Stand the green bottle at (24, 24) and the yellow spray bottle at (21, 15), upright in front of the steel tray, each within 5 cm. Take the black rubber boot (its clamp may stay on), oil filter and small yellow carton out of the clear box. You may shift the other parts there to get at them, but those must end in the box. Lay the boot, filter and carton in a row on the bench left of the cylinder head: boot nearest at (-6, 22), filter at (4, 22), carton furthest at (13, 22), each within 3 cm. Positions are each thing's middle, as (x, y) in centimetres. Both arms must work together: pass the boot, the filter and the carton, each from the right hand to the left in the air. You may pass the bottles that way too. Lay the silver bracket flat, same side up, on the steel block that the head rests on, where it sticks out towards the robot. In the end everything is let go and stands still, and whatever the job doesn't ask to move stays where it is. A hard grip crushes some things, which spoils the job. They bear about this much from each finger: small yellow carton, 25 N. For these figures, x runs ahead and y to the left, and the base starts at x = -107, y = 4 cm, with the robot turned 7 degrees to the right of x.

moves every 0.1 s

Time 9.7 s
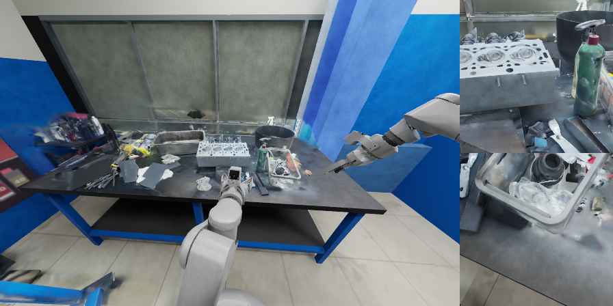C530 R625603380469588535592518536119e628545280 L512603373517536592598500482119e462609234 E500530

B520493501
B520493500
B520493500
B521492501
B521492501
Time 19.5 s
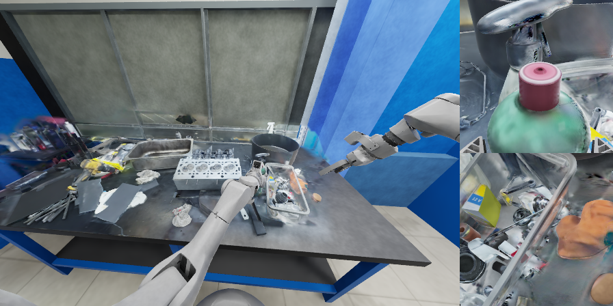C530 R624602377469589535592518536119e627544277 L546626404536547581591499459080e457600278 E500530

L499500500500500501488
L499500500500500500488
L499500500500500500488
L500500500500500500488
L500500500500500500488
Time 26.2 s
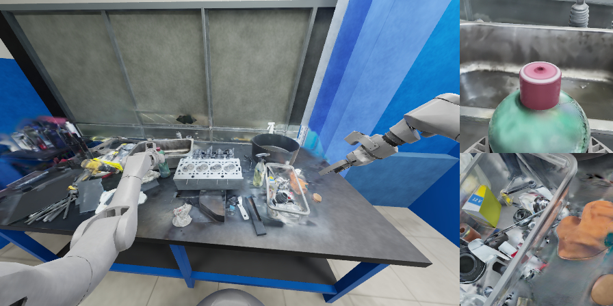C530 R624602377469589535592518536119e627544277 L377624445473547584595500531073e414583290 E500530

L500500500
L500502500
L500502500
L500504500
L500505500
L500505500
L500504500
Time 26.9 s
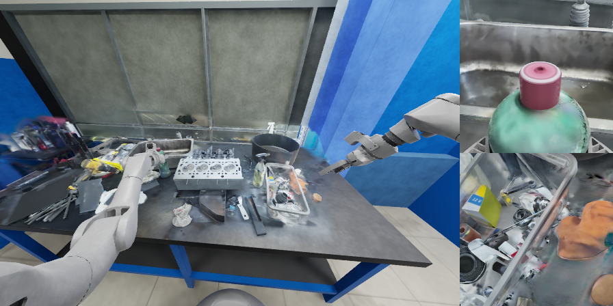C530 R624602377469589535592518536119e627544277 L377624446473547584595499531073e414583290 E500530

L501504500
L501504500
L501505499
L501505499
L501506499
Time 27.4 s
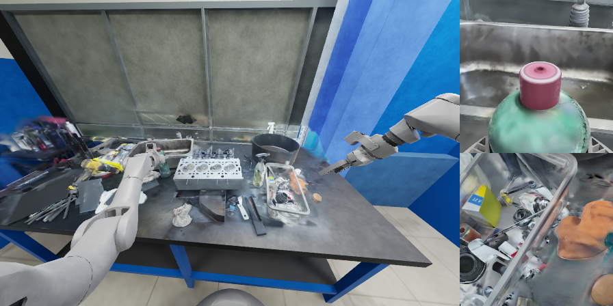C530 R624602377469589535592518536119e627544277 L377625446473546584595499531073e414583290 E500530

L500507499
L500507499
L501506499
L501506499
L501507499
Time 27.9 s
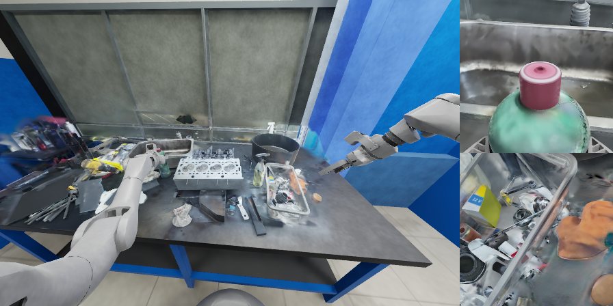C530 R624602377469589535592518536119e627544277 L377626446472546584595499532073e414583290 E500530

L501508498
L501509498
L502510498
L502510498
L500500500500500500500
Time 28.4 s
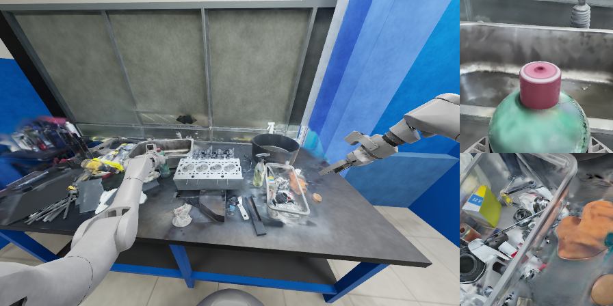C530 R624602377469589535592518536119e627544277 L376626446472545585595499532073e414583291 E500530

hold
L501502500
L500502499
L500502499500500500528
L500502499500500500528
L500502499499500500517
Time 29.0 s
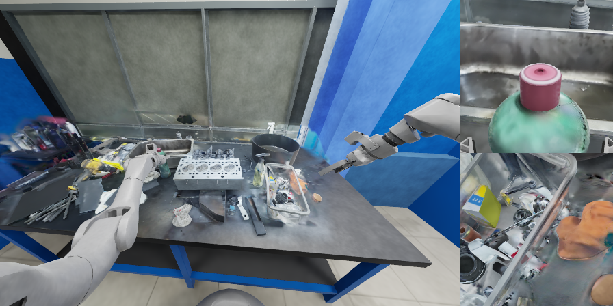C530 R624602377469589535592518536119e627544277 L377625447472545585595499532098e415583290 E500530

L499503499
L499502499
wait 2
L504485489
L507469478
L510463472503503500500
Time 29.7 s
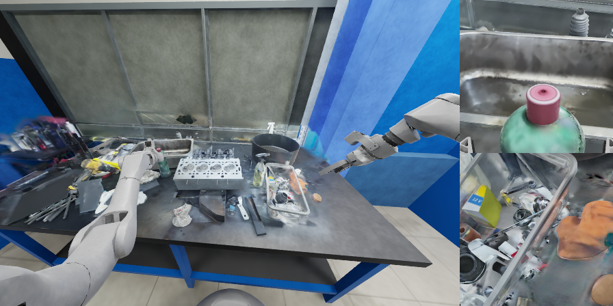C530 R624602377469589535592518536119e627544277 L377619443472545585595500532099e414585288 E500530

L512466471505506501500
L511468472508509502500
L511468473510510502500
L509469472510511503500
L511468474510512503500
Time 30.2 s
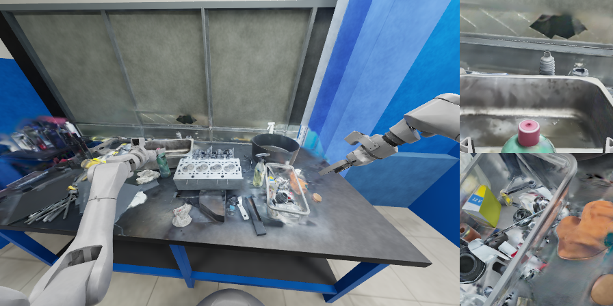C530 R624602377469589535592518536119e627544277 L382600429484531594598498517099e409593269 E500530

L506483484506507502500
L503497494502502501500
L504500499
L503499500
L503499500
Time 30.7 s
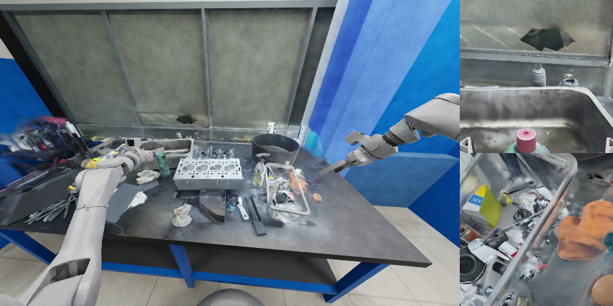C530 R624602377469589535592518536119e627544277 L383596425489526596599500512099e406594263 E500530

L503500500
L502500500
hold
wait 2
L510499504500502500500e500499502
L534497512501507500500e500498507
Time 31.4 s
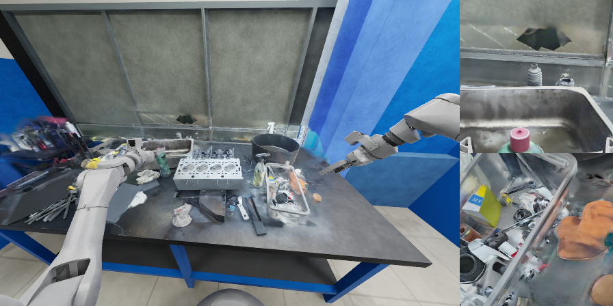C530 R624602377469589535592518536119e627544277 L388596426492526596600499509099e407594264 E500530

L567493522501513500500e502496514
L594491527502517500500e503494521
L617490525502521500500e504492525
L633493517502524500500e505490528
L642495506501526501500e506488530
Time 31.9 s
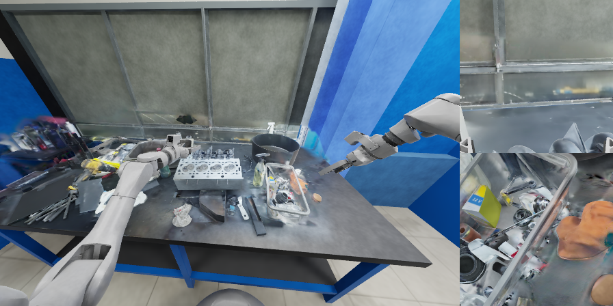C530 R624602377469589535592518536119e627544277 L448594435528524593596499471099e409591274 E500530

L641500493500527501500e507487530
L636504480500527502500e508487529
L625511470499525502500e509487526
L609515463499523502500e508488523
L589517460498520503500e507489520
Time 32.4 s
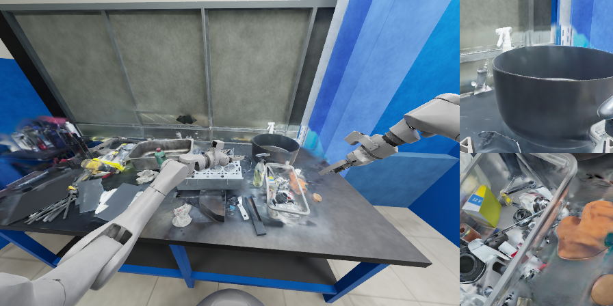C530 R624602377469589535592518536119e627544277 L515602419566528569572500431099e414585287 E500530

L568517463498516503500e506490516
L547514472499511502500e504492512
L524509485499506501500e502495507
L506503497e500497504
hold
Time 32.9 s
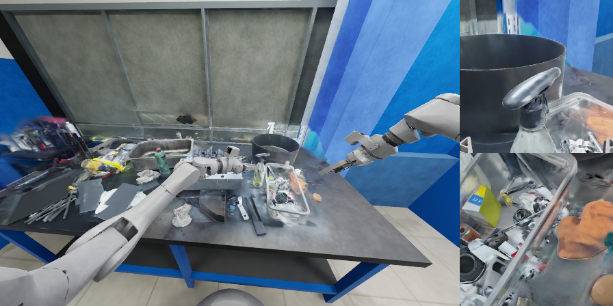C530 R624602377469589535592518536119e627544277 L534607408575530558561499421099e416583291 E500530

L498502502
L498502501
L498501501
hold
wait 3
L504502504500501501491
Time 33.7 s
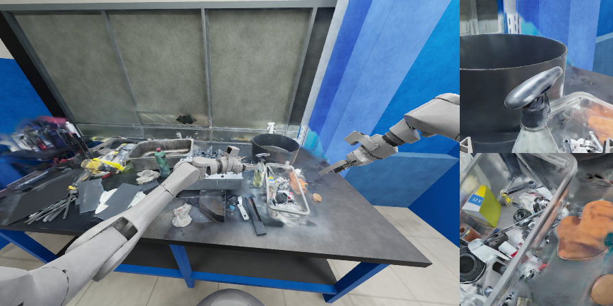C530 R624602377469589535592518536119e627544277 L533607409575531558561499421097e416582292 E500530

L508504509500502501491
L507501510501501500483
L507499510501501500483
L510501510501502500483
L508500509501502500490
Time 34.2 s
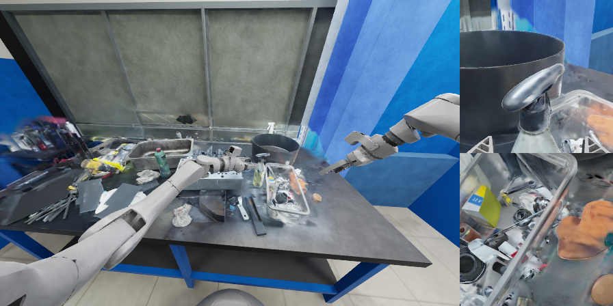C530 R624602377469589535592518536119e627544277 L537609412577532556559500419067e419580296 E500530

L508500509
L509501511501502500500
L508501509
L508500510
L510501509500501500500
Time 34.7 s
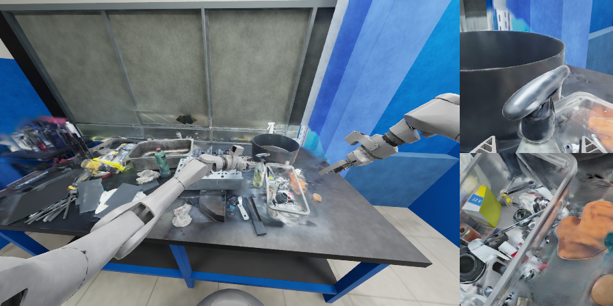C530 R624602377469589535592518536119e627544277 L541611417578531554557499418063e424578301 E500530

L508500507
L508500508
L511502508
L512502508
L512501508
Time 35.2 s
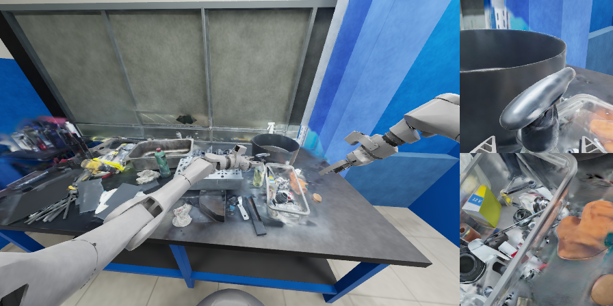C530 R624602377469589535592518536119e627544277 L545612420578532554557499418063e429576304 E500530

L512502508
L512502507
L512502507
L512502507
L512502507
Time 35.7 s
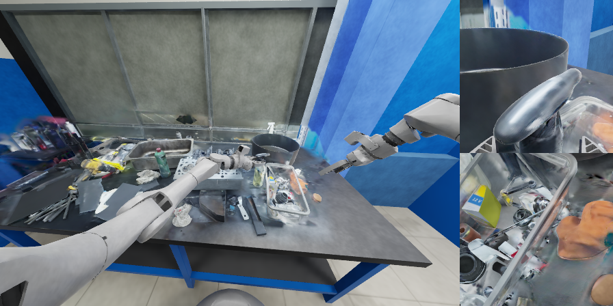C530 R624602377469589535592518536119e627544277 L550615424578532554557499418063e435573308 E500530

L512502507
L508500505501501500491
L505498502501501500491
L502499501501501500483
L501500500501501500483
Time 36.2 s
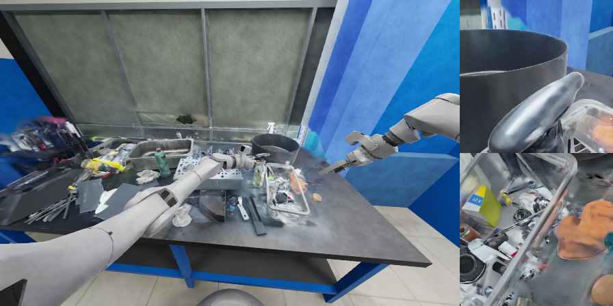C530 R624602377469589535592518536119e627544277 L553615426579531553556499417041e439571309 E500530

L501500500500500500483
L501499500500500500483
L501499500500500500483
L500500500500500500491
L500500500500500500491
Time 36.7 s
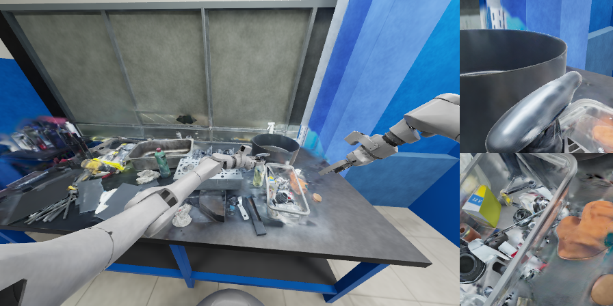C530 R624602377469589535592518536119e627544277 L553615425579531553556499417036e439571309 E500530

L500499500500500500491
L497488500
L493477499
L493459501501498500490
L496449501
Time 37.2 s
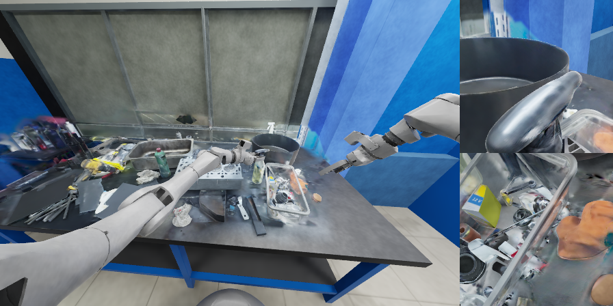C530 R624602377469589535592518536119e627544277 L551607425578532554557500418036e436571309 E500530

L500443499501498499490
L500440501501497499490
L500440501500497499490
L501439501501497499490
L502439500501498500490
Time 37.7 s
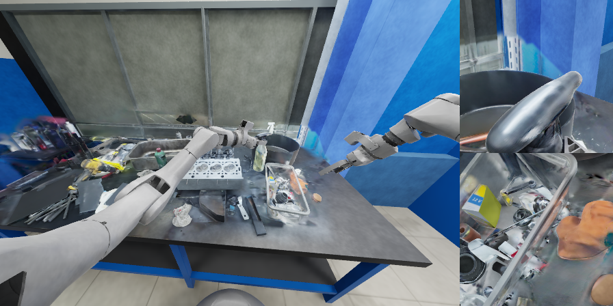C530 R624602377469589535592518536119e627544277 L550578426575532558561500421036e433564312 E500530

L503438498501498500490
L503437499501497499490
L504437498
L504460498
L503481500
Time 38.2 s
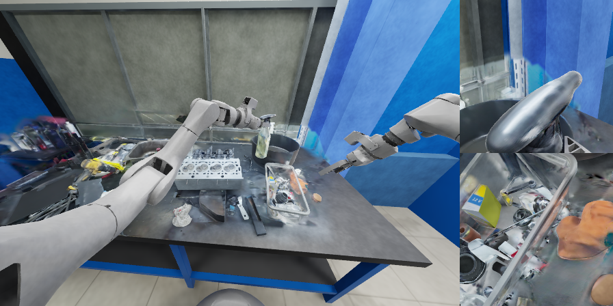C530 R624602377469589535592518536119e627544277 L551555426573531560564500423036e436555317 E500530

L501496500
L501497500
L501497500
L501497500
L500498500
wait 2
L494498504500497500490e499502499
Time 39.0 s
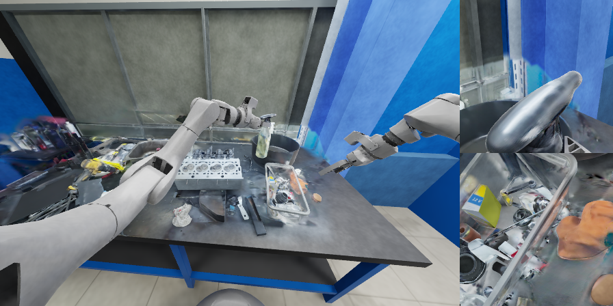C530 R624602377469589535592518536119e627544277 L551554426573531561564500423036e435555316 E500530

L478498514500493499490e495505497
L456498525500488498490e488508495
L431502535499483498490e481512491
L407503540499478498490e477514489
L388506539499474498490e473516485
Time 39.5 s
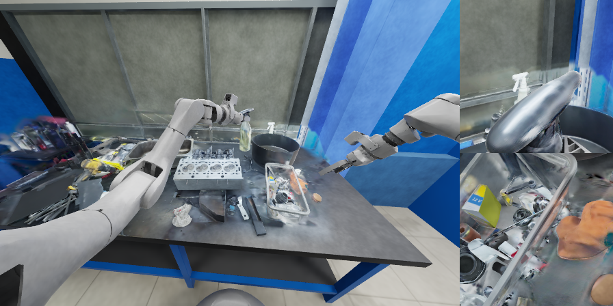C530 R624602377469589535592518536119e627544277 L518551442553528580584496445036e428559313 E500530

L373509533498472499490e470516483
L361511524498470500490e469515480
L356511511498469501490e469514478
L356511498498470502490e470513477
L361509486498472503490e472511476
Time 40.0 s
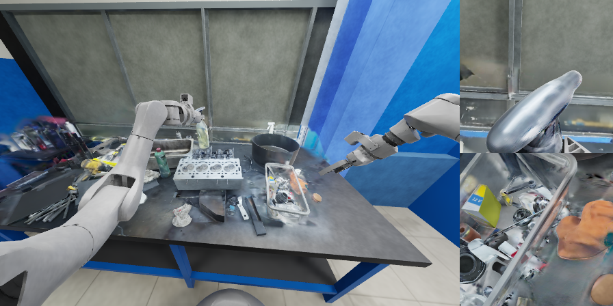C530 R624602377469589535592518536119e627544277 L446553450505530595600495497036e414566304 E500530

L373507477498474503490e474509477
L391504471498477504490e478507479
L410501470499481504490e482505482
L435500475499486503490e487504486
L463502484499492502490e492502491
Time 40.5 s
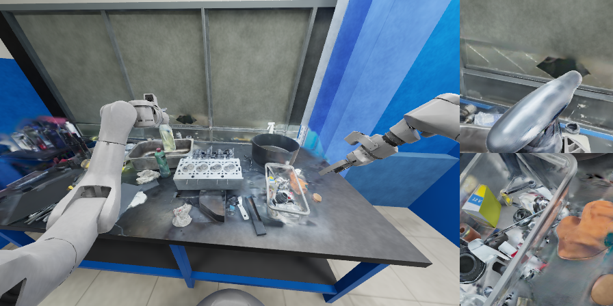C530 R624602377469589535592518536119e627544277 L400553439472531591595499530036e405568295 E500530

L486502493499497502490e496501496
L497501497
hold
hold
hold
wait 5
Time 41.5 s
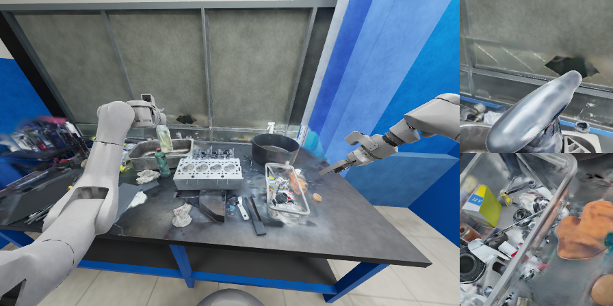C530 R624602377469589535592518536119e627544277 L397554437469531590595500533036e404569294 E500530

L499509502500500499490e501504498
L498531508500499497490e504513494
L497560513500498495490e509524489
L499585513499498495490e514533483
L503599509499499497490e517537478
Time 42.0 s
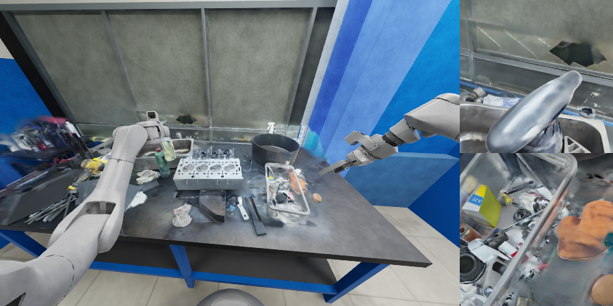C530 R624602377469589535592518536119e627544277 L395577442468532589593496535036e407578289 E500530

L506601502499500500490e518537474
L510593495499502502490e516533473
L513574492500503503490e514526476
L511548493500503502490e509517484
L506522497e504507493
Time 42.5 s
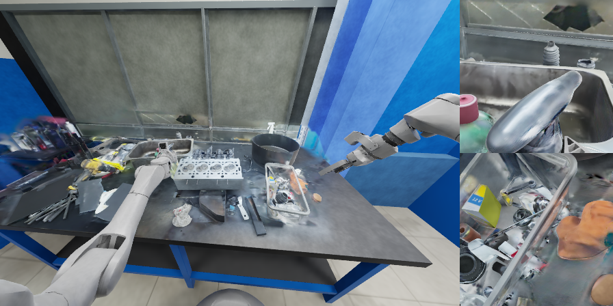C530 R624602377469589535592518536119e627544277 L399612440469531590595500533036e413591279 E500530

L502505500
hold
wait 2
L501501501
L501502500
L501503500
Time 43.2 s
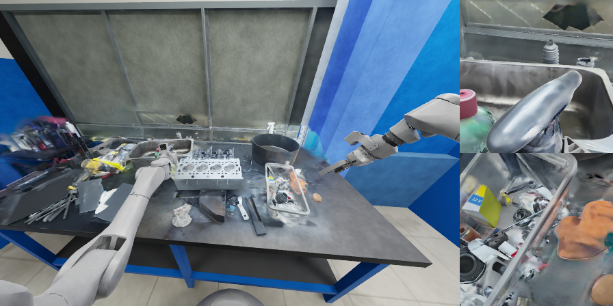C530 R624602377469589535592518536119e627544277 L399612440469531590595500532036e414591279 E500530

L500503500
L500503500
L500503500
L501503500
L501503500
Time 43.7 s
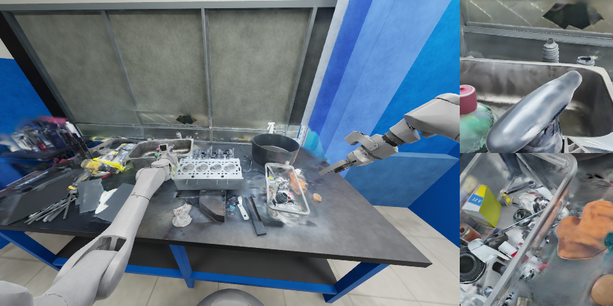C530 R624602377469589535592518536119e627544277 L399614440469531590595500532036e414591278 E500530

L501503500
L500503500
L500503500
L500503500
L501503500
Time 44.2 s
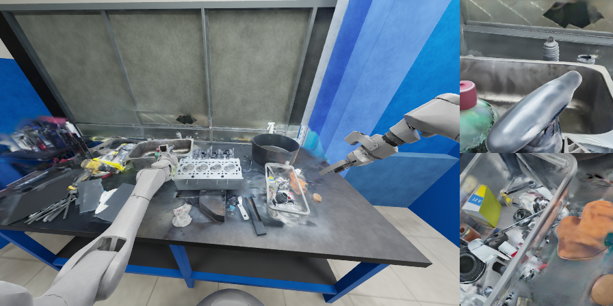C530 R624602377469589535592518536119e627544277 L399615440469531590595500532036e414591278 E500530

L501504501
L501504500
L501505500
L501505500
L501506499
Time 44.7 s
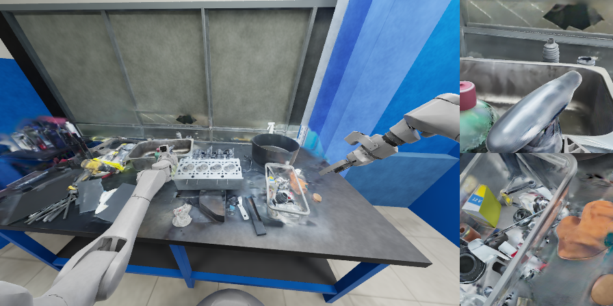C530 R624602377469589535592518536119e627544277 L398615440469530590595499532036e414591278 E500530

L501507499
L501508499
L501509499
L500500500500500500490
hold
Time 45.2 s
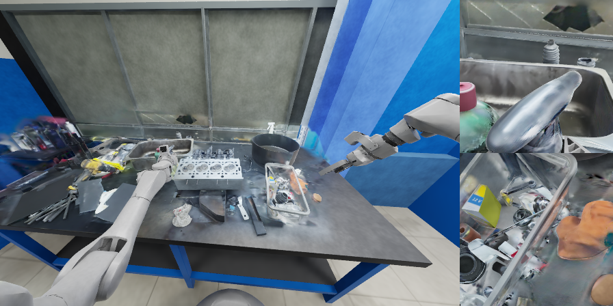C530 R624602377469589535592518536119e627544277 L398615440469529590595499533036e414592278 E500530

hold
hold
L500502500500500500540
L500501500500500500540
L500502500500500500537
L500503499499500500516
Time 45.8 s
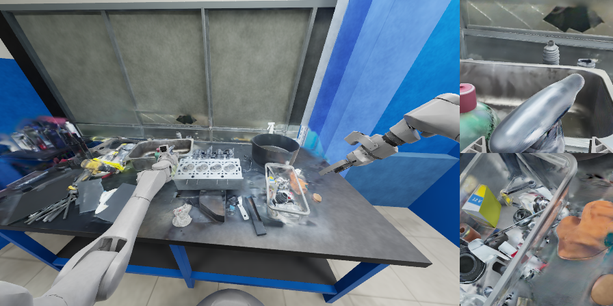C530 R624602377469589535592518536119e627544277 L398615441469529590595499533081e414592278 E500530

L500502499499500500507
hold
hold
hold
L502498495
L504496490
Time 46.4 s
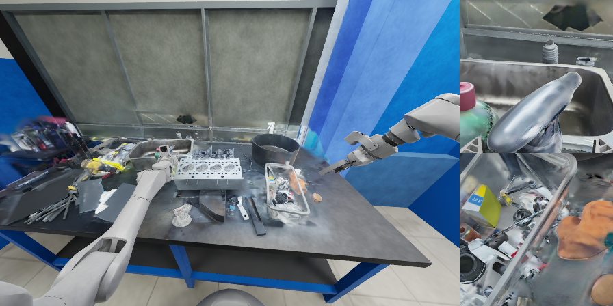C530 R624602377469589535592518536119e627544277 L399614439469530590595500532084e414592277 E500530

L504497486
L504497485
L504498486
L504498486
L504497485
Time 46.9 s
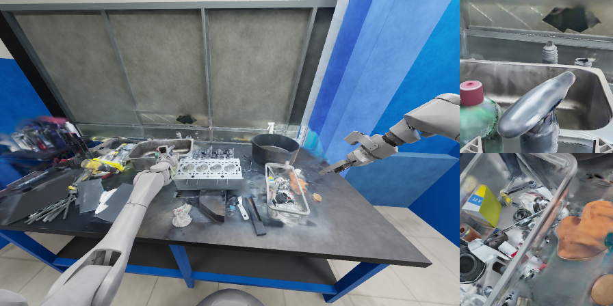C530 R624602377469589535592518536119e627544277 L401612433469529590595500532084e414595272 E500530

L504498488
L506482483
L508464476
L511454472501500500491
L512455472500500500491
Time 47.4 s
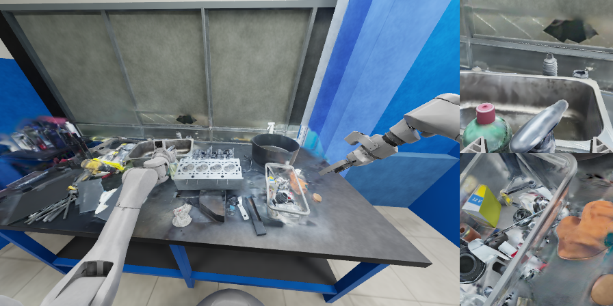C530 R624602377469589535592518536119e627544277 L404597422469529590594500533077e413596267 E500530

L508475483500501500483
L503491495500501500487
L500500500499500500494
L501500500
hold
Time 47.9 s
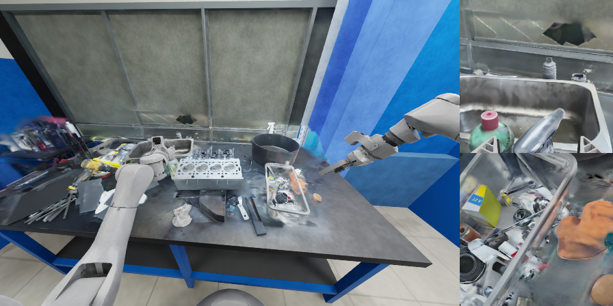C530 R624602377469589535592518536119e626544277 L405593419469530590595500533060e414597267 E500530

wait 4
R498502502e499501501
R491508506500497499500e497502506
R480516511499492498500e494504512
R468521518500488497500e490505518
R459521525501484496500e487504522
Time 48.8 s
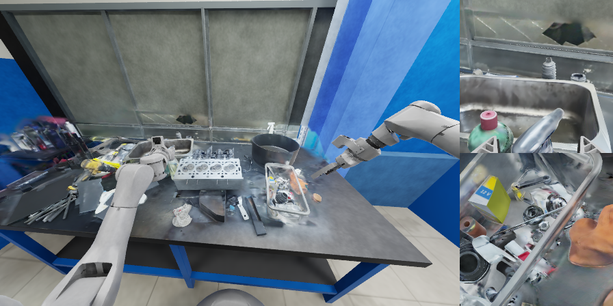C530 R615611381468590529587516546119e624545282 L406593419469530590595500533060e414597267 E500530

R452525527501481494500e484503526
R447522531503478492500e481501529
R443520531504476491500e479498530
R442519529504474490500e477494531
R444514529505473488500e475490531
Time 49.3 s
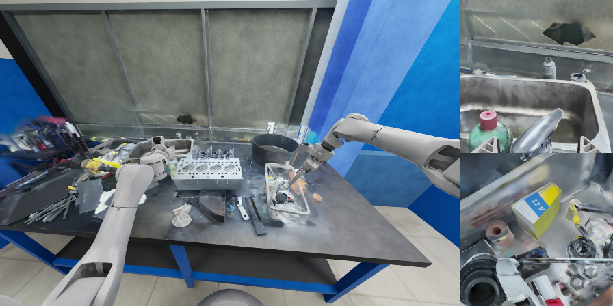C530 R589626392473595518563503577119e614545295 L406593419469530590595500533060e414597267 E500530

R449509529506473487500e475486529
R454506526506473486500e475483527
R463501525507474486500e476480524
R471497523507476486500e478479520
R479494522506479487500e480479517
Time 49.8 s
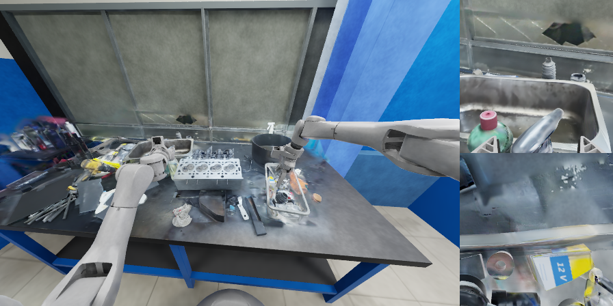C530 R572632401489598517523486596119e603538307 L406593419469530590595500533060e414597267 E500530

R485493520505482488500e481480515
R491491517505485489500e485482511
R494491514504489492500e489486507
R496493509502493495500e493491504
R498496506501497498500e497496502
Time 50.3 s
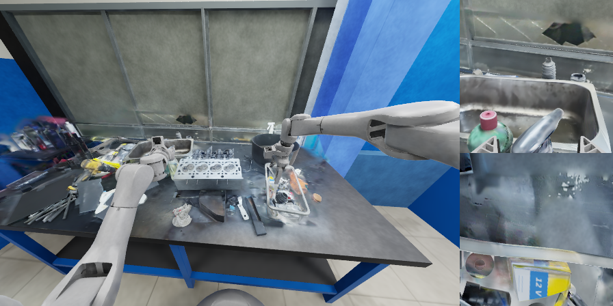C530 R569630406499598520502480598119e597531311 L406593419469530590595500533060e414597267 E500530

R500498503
hold
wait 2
R500505501500500500495
R501511502500500500495
R501516502500500500494
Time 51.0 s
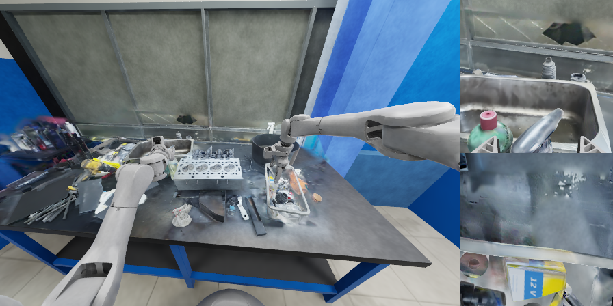C530 R569631408500598521502479598113e596532312 L406593419469530590595500533060e414597267 E500530

R500518502500501500494
R500517502500501500494
R499516502500500500494
R498515502500500500494
R498514502500500500494
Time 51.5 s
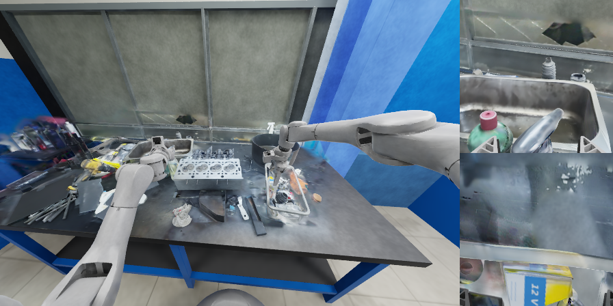C530 R570638409501598521502479598102e595536313 L406593419469530590595500533060e414597267 E500530

R498513502500500500494
R498513502500500501494
R498513502500500501494
R498513502500500500494
R497512502500500500494
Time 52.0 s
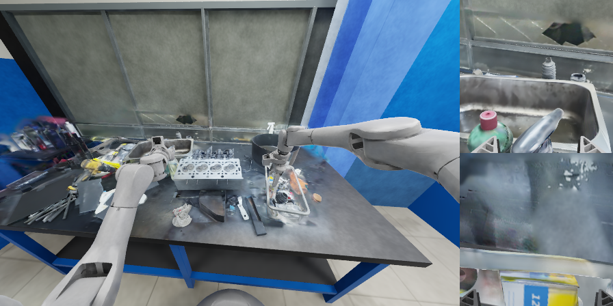C530 R570644410501598521503479598088e592540313 L406593419469530590595500533060e414597267 E500530

R497512503500500500494
R498511502500500500494
R498510501500499500494
R498506501500499501494
R499503501500500501495
